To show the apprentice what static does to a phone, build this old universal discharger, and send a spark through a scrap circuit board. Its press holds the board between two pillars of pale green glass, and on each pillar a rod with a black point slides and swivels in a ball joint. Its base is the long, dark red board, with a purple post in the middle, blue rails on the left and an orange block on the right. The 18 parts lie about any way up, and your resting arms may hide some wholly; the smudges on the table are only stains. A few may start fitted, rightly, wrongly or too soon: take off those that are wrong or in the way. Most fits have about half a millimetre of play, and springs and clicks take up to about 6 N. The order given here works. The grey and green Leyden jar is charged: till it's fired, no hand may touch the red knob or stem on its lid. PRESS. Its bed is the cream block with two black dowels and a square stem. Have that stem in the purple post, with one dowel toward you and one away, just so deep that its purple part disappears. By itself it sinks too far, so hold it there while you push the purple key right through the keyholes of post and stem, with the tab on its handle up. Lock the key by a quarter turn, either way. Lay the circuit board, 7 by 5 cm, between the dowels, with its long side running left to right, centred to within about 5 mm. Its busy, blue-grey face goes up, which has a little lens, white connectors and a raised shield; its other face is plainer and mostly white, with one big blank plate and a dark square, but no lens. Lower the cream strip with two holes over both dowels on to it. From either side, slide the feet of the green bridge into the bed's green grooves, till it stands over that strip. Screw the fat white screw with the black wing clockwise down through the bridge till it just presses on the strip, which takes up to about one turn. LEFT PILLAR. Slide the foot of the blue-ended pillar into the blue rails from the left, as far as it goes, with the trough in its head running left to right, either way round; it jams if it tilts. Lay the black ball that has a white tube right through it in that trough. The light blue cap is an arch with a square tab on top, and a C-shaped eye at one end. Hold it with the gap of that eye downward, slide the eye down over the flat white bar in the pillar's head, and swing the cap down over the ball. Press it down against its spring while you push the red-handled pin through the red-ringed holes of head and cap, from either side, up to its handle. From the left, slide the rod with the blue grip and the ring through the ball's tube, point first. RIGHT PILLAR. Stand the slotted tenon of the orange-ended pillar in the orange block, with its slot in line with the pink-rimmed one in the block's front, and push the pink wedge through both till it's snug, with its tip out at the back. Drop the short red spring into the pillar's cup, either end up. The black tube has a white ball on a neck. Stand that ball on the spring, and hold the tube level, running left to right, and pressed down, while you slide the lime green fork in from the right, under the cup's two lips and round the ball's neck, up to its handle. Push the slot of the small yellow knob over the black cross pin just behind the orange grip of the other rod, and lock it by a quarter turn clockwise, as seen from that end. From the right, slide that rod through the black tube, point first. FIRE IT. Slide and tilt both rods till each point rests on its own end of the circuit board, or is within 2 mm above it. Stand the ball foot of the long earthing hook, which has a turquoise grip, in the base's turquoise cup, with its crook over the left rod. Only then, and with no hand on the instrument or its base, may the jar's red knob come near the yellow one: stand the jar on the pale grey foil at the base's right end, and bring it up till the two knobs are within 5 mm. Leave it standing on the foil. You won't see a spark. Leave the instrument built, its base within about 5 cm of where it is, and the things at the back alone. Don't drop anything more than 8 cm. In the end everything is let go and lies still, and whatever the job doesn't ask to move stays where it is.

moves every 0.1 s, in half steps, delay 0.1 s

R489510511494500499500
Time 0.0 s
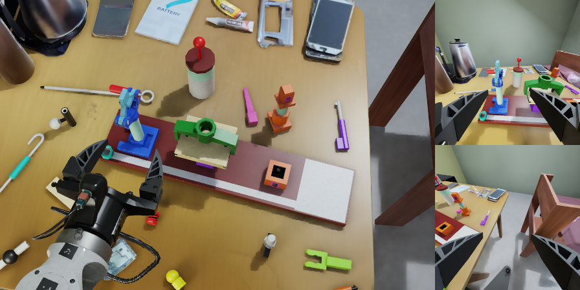C566 R597668311491558581599498513089e625593193 L466669325523528593597498476090e438642184

R480518522488502499500
R462526537482502498500
R456534544478502498500
R454530544482498500500
R458530544482500498460
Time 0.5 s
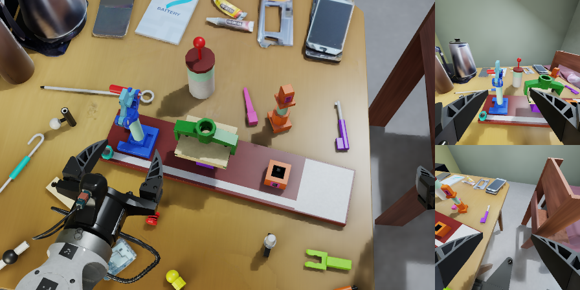C566 R590675317493569572599499510089e629595209 L466669325523528593597498476090e438642184

R460534544478502498460
R456528544480500498460
R459528546482500498473
R455534548478502498486
R460530544480502496500
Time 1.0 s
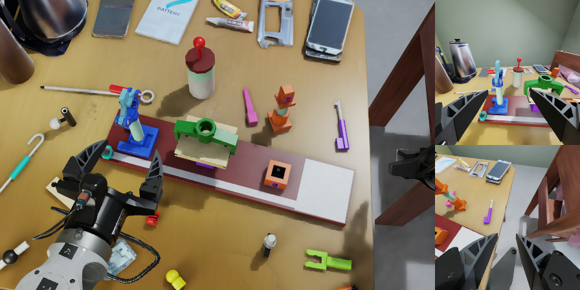C566 R581684327496582557600500507032e628596235 L466669325523528593597498476090e438642184

R455530546482500498500
R457536546478502498500
R460530544480502498500
R462526541484502498500
R471526533484502498500
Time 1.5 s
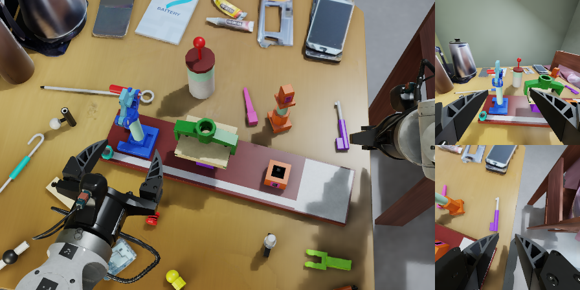C566 R571692338498591541600500505030e619597259 L466669325523528593597498476090e438642184

R471522529486500499500
R477516526490502499500
R482514520492502499500
R489508511
R491506509496500500500
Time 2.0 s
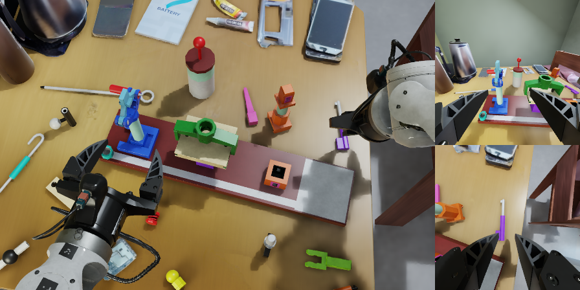C566 R565696344499595532600500504030e611599270 L466669325523528593597498476090e438642184

R491508509494500499500
R489508509
R491506507496500500500
R491506507
R491506509496500500500
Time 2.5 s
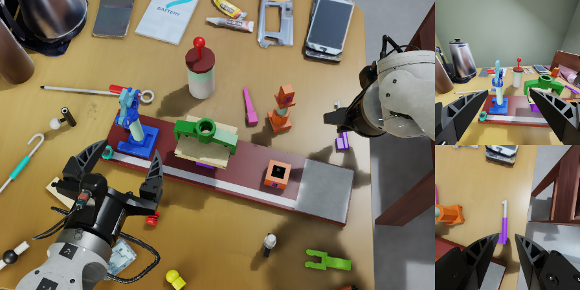C566 R564698346500596528600499503030e607600273 L466669325523528593597498476090e438642184

R489506505
R493504505
R496502502
hold
hold
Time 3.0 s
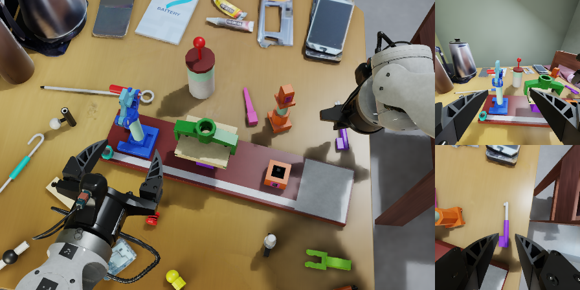C566 R563699347500596527600499503030e605601275 L466669325523528593597498476090e438642184

hold
R496516504498500502500
R497528508
R499532506
R500526504
R500522502498500500500
R502512502
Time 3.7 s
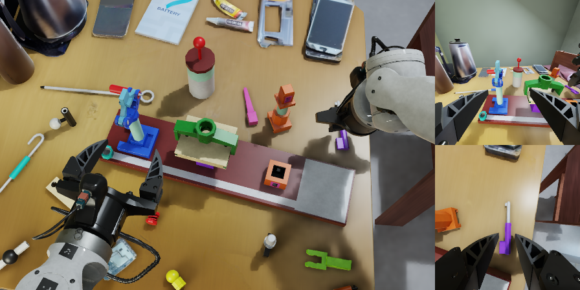C566 R562705348499597526600500503030e603603277 L466669325523528593597498476090e438642184

R504510502
R502512502
R502514500
R502514500
R502514502
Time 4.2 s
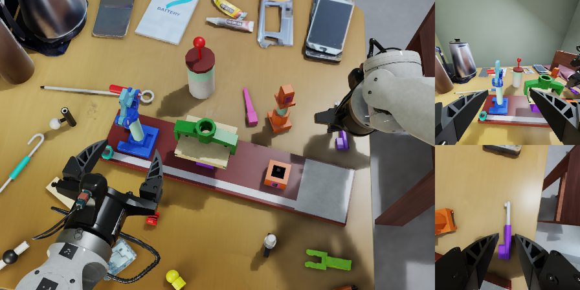C566 R562707349499597525600500503030e601605277 L466669325523528593597498476090e438642184

R502512502
R502508500500500500469
R502504500500500500469
R502502498500500500483
R502502498500500500489
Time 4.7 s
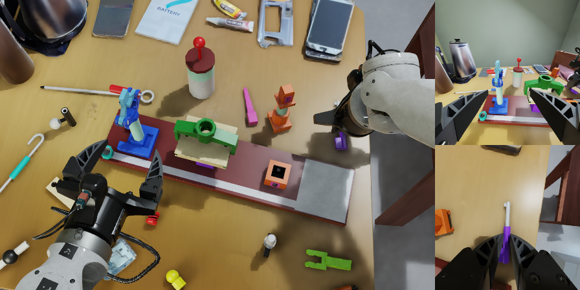C566 R562709349499597525600501503011e601606278 L466669325523528593597498476090e438642184

R502502498500500498489
R502502498500500498489
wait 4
R500488498 L515500489498506496500
R500476498 L530500477497510492500
R489464493505500507490 L546500462497516490460
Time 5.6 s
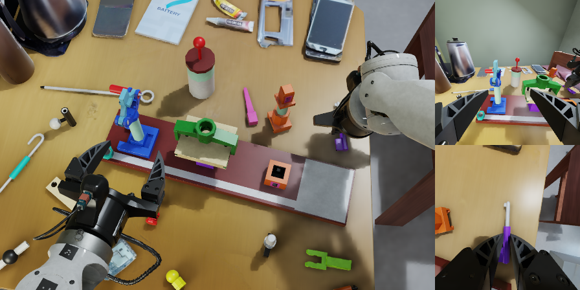C566 R562708348500597525600499504011e602605277 L468669323526528592596496474090e438641184

R479458486511500513490 L559500455495520485460
R478460482513500513490 L554502457493518487460
R470462477517500516490 L554500457495518487473
R461462470520500520490 L559500453495520485485
R461466468518500520490 L555502455493518485495
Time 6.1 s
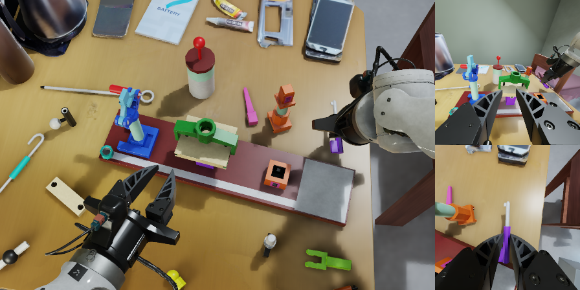C566 R556700343490593535599509504011e610602270 L481669313544527586590484459034e435636180

R463466466518500520490 L555500455495518485500
R459464466520498522490 L559500453495520485500
R463468466518498520490 L555504455493520487500
R463468466518500520490 L553502455495520487500
R459464464520500522490 L557502453495520485500
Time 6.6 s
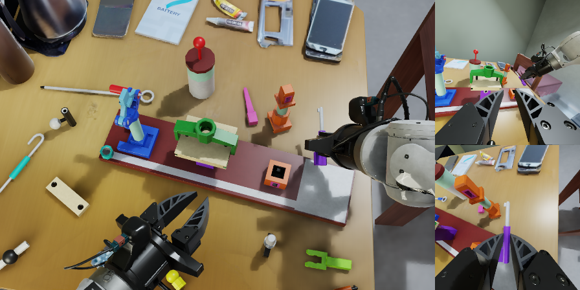C566 R546692335474582550596526508011e618603259 L496668302561524576579472446031e433633178

R463468464518500520490 L552504457493518487500
R464468460518500520490 L541502466495514489500
R458464458522498522490 L535502471497512492500
R465472464516498518490 L524502480497508494500
R467474463516500518490 L511502491
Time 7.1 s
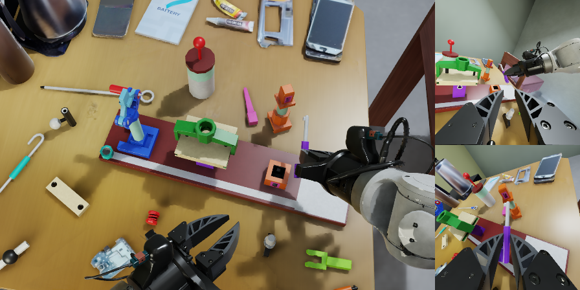C566 R536684326460566564590541515011e623604250 L506668294572520566568463437031e431632179

R459464462522500522490 L504500496
R466476461514498517490 L502500498
R465474464514498517490
R459464464522500522490
R465474463516500518490
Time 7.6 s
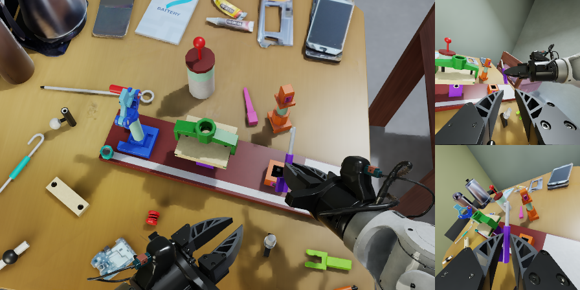C566 R527675317450546573582552523011e625607245 L507669293573520566567462437031e431632179

R471480467513498515490
R470476475515498515490
R470480473511498513490
R476484480509500511490
R481486484509500509490
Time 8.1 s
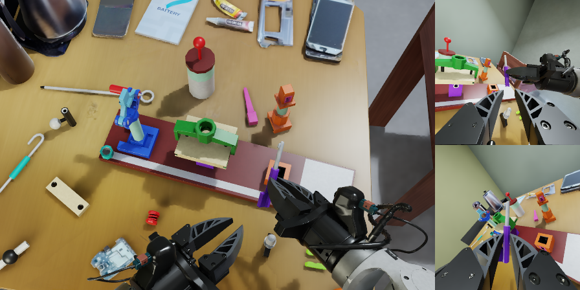C566 R520670310445530578575559531011e624611244 L507669293573520565567462437031e430632179

R485490487507498507490
R489492491506500505490
R490492495
R490492495504500504490
R490490495506500505490
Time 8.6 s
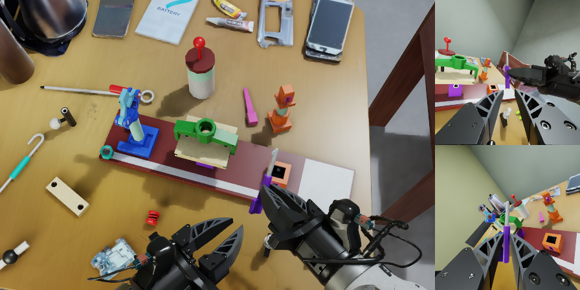C566 R517668307443523579572561534011e623614245 L507669293573520565567462437031e430632179

R490492495504498504490
R492494495504498504490
R496494500
hold
R500496502e501506492
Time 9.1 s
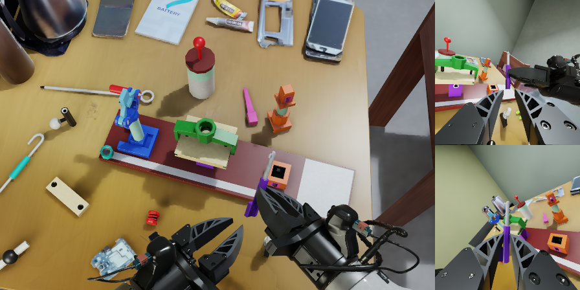C566 R515667305442520579570562536011e622615245 L507669293573520565567462437031e430632179

R500496502e501506492
R501496506
R500496504
hold
hold
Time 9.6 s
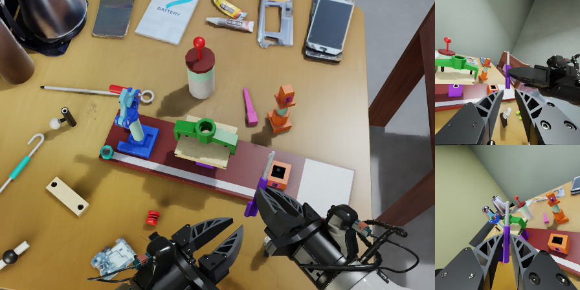C566 R515666305442519579570562536011e622615244 L507669293573520565567462437031e430632179

hold
hold
L511504511
L520508522502500502500
L520508526
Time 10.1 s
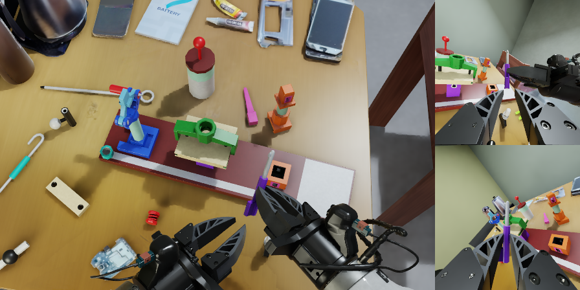C566 R515666305442519579570562536011e622615244 L509669294573520565567462436031e431633180

L516506522
L512504517
L507502511
L505502509
L507506509
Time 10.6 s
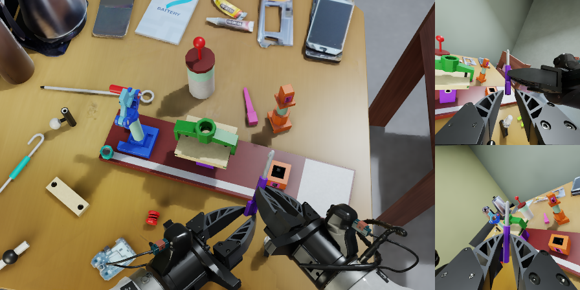C566 R515666305442519579570562536011e622615244 L512670298573520565567462436031e433639183

L509506511
L511504513
L507502511
L503502506500500502469
L500502502500500502469
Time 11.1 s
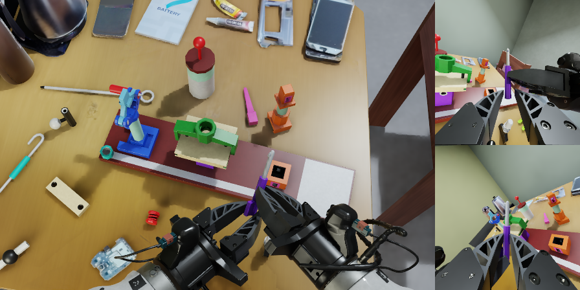C566 R515666305442519579570562536011e622615244 L515671300573520565567462436024e435641185

L498500502500500500483
L500500500500500500490
L500500500500500500490
L500500500500500500490
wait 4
R500500500500500500514
R500500500500500500512
R500500500500500500509
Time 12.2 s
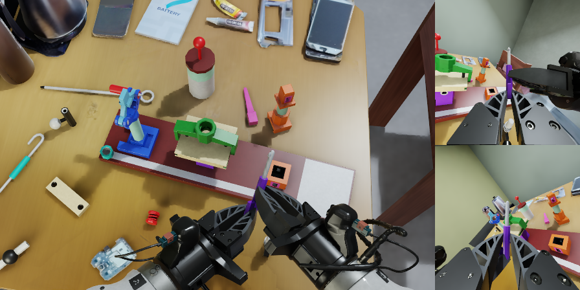C566 R515666305442519579570562536017e623615244 L515671300573521565567463436012e435641185

R500500500
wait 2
R514496483
R528492464
R535494453
R534494455
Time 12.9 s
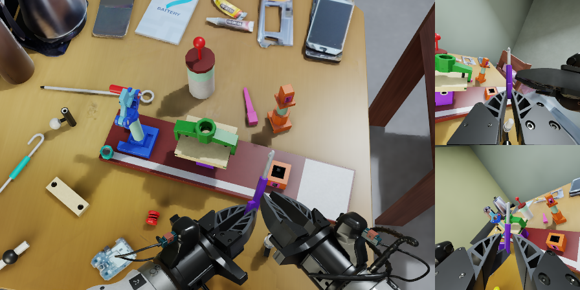C566 R518665301442518579569562537022e625613240 L515671300573521565567463436012e435641185

R518488478497498494500
R502482502497492488500
R488462521498484482500
R485452531498480476500
R482446536501478474500
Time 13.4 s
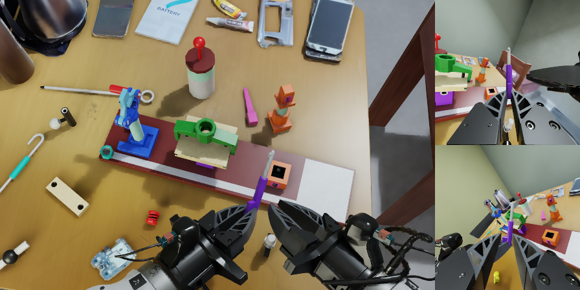C566 R519661298438529573573555541022e628606233 L515671300573521565567463436012e435641185

R482452536501476474500
R480456536501476474500
R478458536499478474500
R476466536499476474527
R476470540501476474527
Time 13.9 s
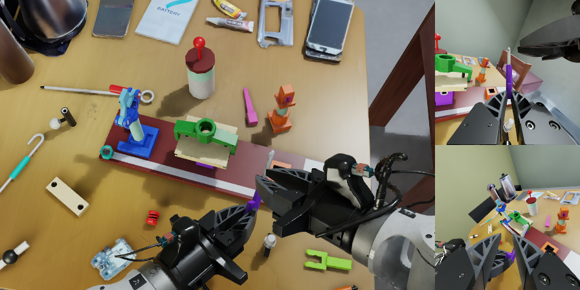C566 R514652306433548557574539555027e627599239 L515671300573521565567463436012e435641185

R476478540501476474516
R476482538499476474500
R476488538499476474500
R474492538499476474500
R474500538497476474500
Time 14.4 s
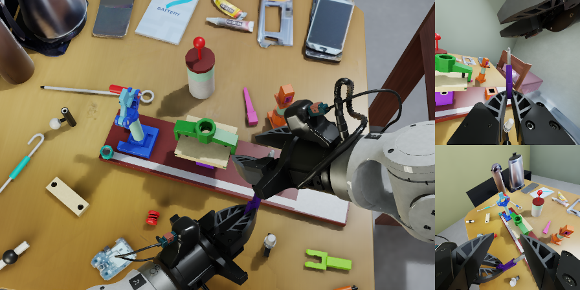C566 R509649314437566540568522570049e621594256 L515671300573521565567463436012e435641185

R474502538497474474500
R474508536497476474500
R474514538499476472500
R474522536497476472500
R477526534497476472500
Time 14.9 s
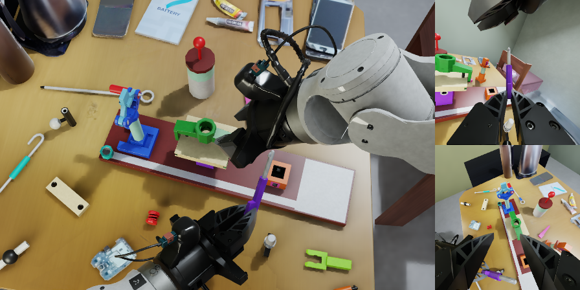C566 R504652323448582524554510583049e607587273 L515671300573521565567463436012e435641185

R479532532497476472500e417448552
R479534530497478474500e411442546
R492524523500486482500
R494524518497490486500
R494526516497488486500e442466517
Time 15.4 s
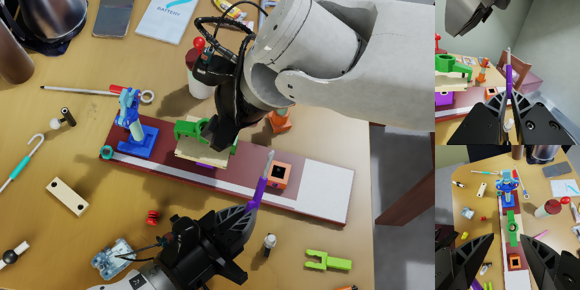C566 R499659329462592514540503592049e589578284 L515671300573521565567463436012e435641185

R491524513499488486500e436458514
R499518514499492486500
R497516510499494490500
R497512508499494494500
R497512506499494494500e462470500
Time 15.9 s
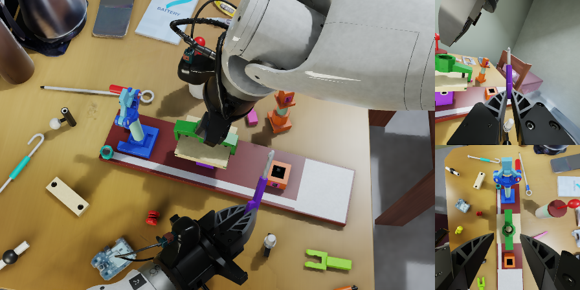C566 R498663332470595509532501595049e578573287 L515671300573521565567463436012e435641185

R497512508501496494500e458466500
R501510508501496492500
R502512504499496494500
R500508504
R500506502e480486498
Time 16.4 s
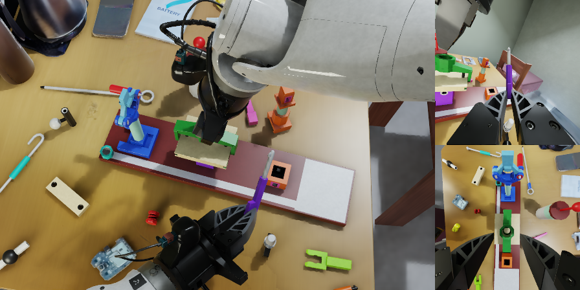C566 R497666334474596508529500596049e571569288 L515671300573521565567463436012e435641185

Re484486496
hold
hold
hold
hold
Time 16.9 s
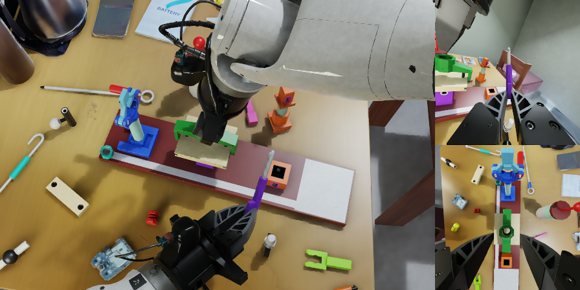C566 R497666334474596508528500596049e569568288 L515671300573521565567463436012e435641185

hold
R496516500
R492530501
R492534499
R494528501
R496522502e480500502
R500512502e482492500
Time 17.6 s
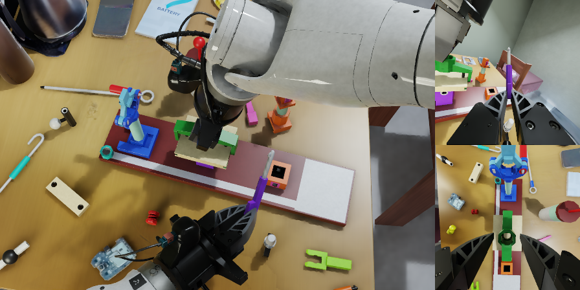C566 R495672334474596507528500596049e567571289 L515671300573521565567463436012e435641185

R502508502
R500510502
R496512500
R498512502
R498512502
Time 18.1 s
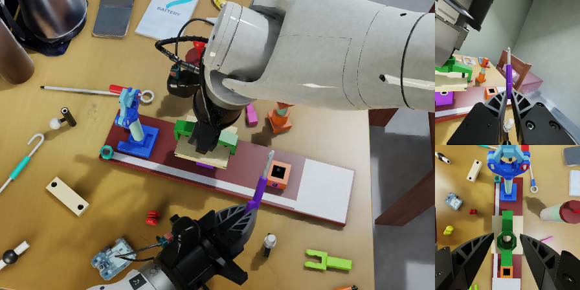C566 R495675334474596507528500596049e564571289 L515671300573521565567463436012e435641185

R498512502
R498506500500500498460
R500502502500500498460
R500500502500500500464
R502500500500500500469
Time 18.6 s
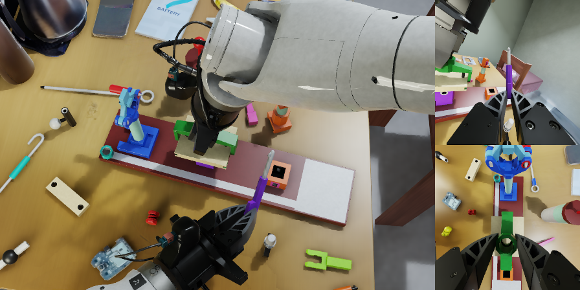C566 R494676334475597507528500596032e563572290 L515671300573521565567463436012e435641185

R502502500500500500469
R500502500500500500469
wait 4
R500496500
R500494500
R500490500
R500486500
R500484502502500502490
R500488502504500504490
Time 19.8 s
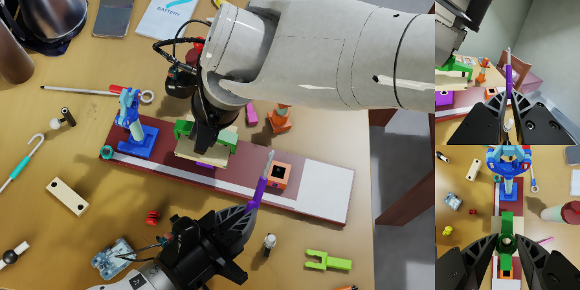C566 R495675334475597507528500596032e563571290 L515671300573521565567463436012e435641185

R498488502504500504490
R498484502504500504490
R500500500500500500490
R500500500
hold
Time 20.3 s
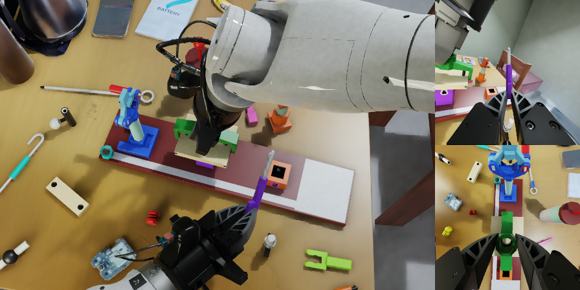C566 R495675334473596509528499596032e565570289 L515671300573521565567463436012e435641185

hold
R500500500
R498500500
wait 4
R500498500
R500494500
R500490500
R500488500
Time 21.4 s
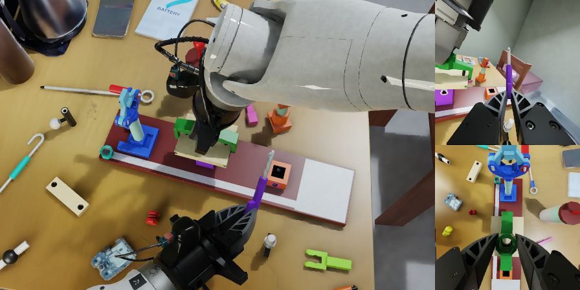C566 R495674334474596509528499596032e565570289 L515671300573521565567463436012e435641185

R500486500
R500490500
R500490500
R500488500
R500486502
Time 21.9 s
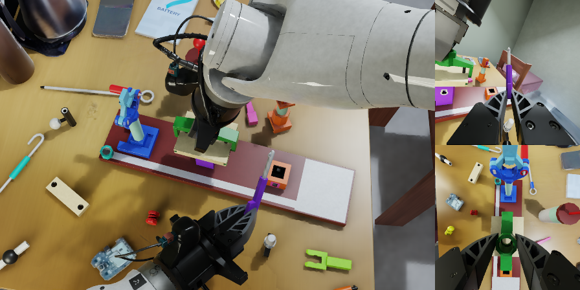C566 R494672334474596509528499596032e565569289 L515671300573521565567463436012e435641185

R500488502
R500488502e492484495
R500486502e493482493
R502488500500500498490
R502494498
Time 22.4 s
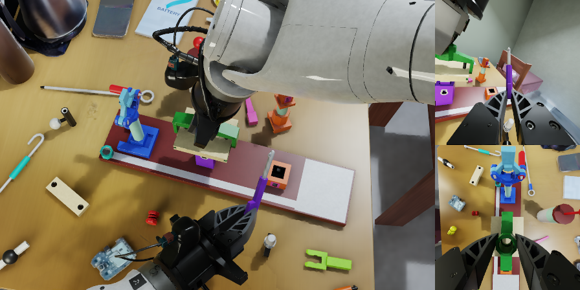C566 R495669334474596509528499596032e564566288 L515671300573521565567463436012e435641185

R502492500500498496490
R502490500
R502488502500500500490
R502492500
R502490500e495486493
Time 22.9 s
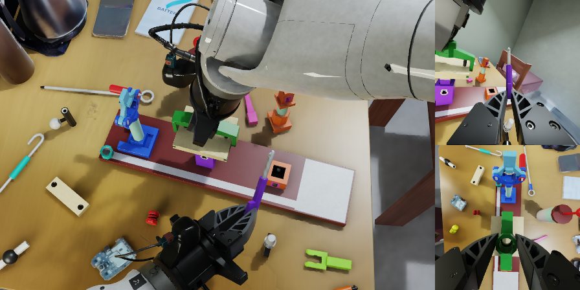C566 R494667334475597508527499596032e563564287 L515671300573521565567463436012e435641185

R502488500e491484493
R502488502
R502494500
R502492500
R502490500
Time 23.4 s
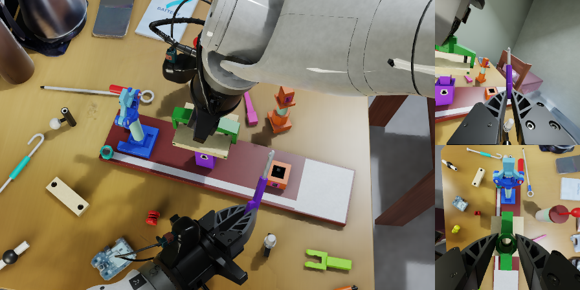C566 R495665334475596508528499596032e562562286 L515671300573521565567463436012e435641185

R502488500500500498490
R502492500
R500490500
R500488500e493486493
R500488502500500502490
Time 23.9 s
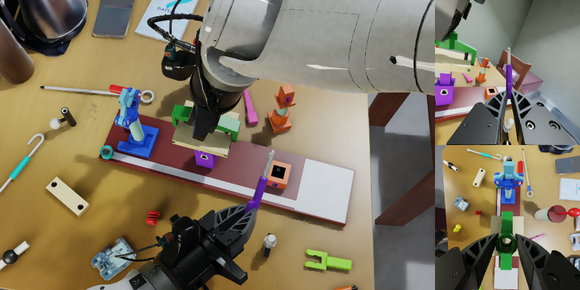C566 R495662334475597508528499596032e562561285 L515671300573521565567463436012e435641185

R502492502
R502492500
R504490500500500498490
R504488500
R500490502
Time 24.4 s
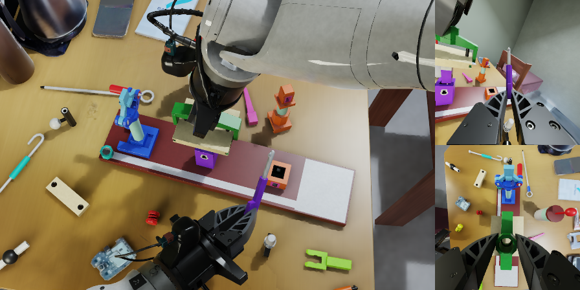C566 R495660334476597508528499596032e561558284 L515671300573521565567463436012e435641185

R500490502500500498490
R500490500e483486492
R498492502e485488492
hold
hold
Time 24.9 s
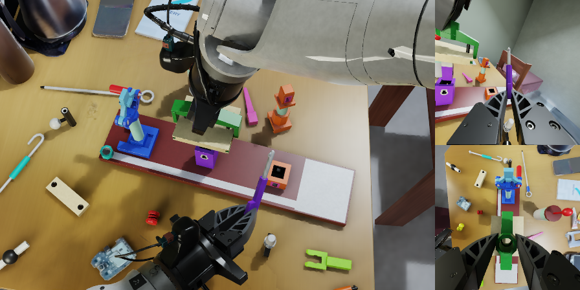C566 R495658334477597508528499596032e560556283 L515671300573521565567463436012e434641185

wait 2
R500500500500492500490 L488504499498498504490
R500500500500484500490 L476510498495498506490
R500500500500474500490 L466514497490494515490
R500500500500466500490 L462518496484492525490
R500502502500462498490 L458516496481490526490
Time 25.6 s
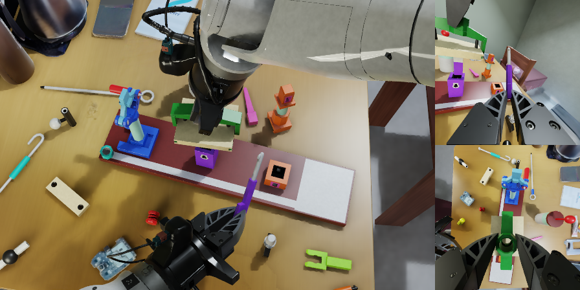C566 R495658334476597504513499599032e559556283 L510674300569531566572465441012e434640184

R502504502500462498490 L456518498481490526490
R500504500500462500490 L454522500481490526490
R502502500500462500490 L452522501483490527490
R502502500500462500490 L451524505483490527490
R502502502500464500490 L453526508481488526490
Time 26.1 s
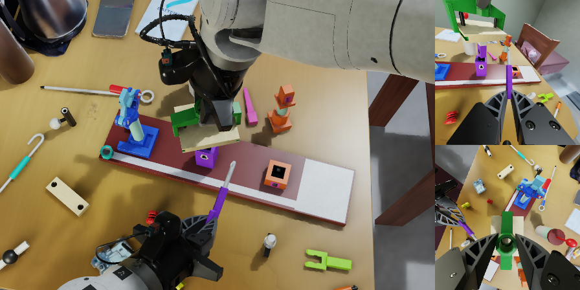C566 R495658333476597495477499597032e555558284 L498682298552558563585474453012e434639183

R500502502498464500490 L459526512483488527490
R500502502500464500490 L467524513483490527490
R500502502500478500490 L485510513492494515490
R502502500500478500490 L492508517493494513490
R500502500500472500490 L487524511486492519490
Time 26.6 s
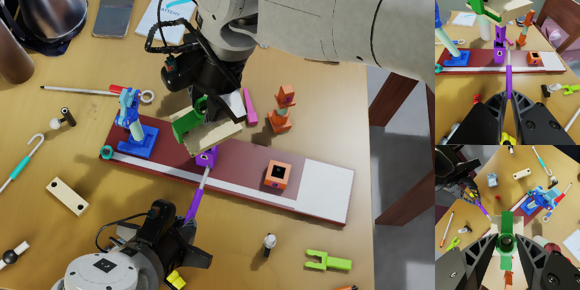C566 R495658333478597488450500587032e552561285 L489688300533575557593487465012e438646190

R500502500500478500490 L487524507486498521490e381520627
R500502502500480500490 L487524511486498523490e418522625
R502502500500480500490 L490520515488498523490e456522606
R500504500500482500490 L498510520494498516490
R500502500500484500490e503516506 L502504518497500510490
